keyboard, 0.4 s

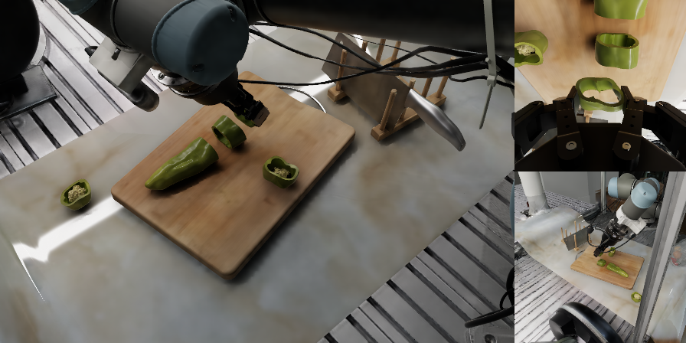R -7 629 589, 38 86 34, -71 4 70, 49. Camera 712, 1 80 60, 100 -1 0

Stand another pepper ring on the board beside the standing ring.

> d2 r15 s23 k11 j9
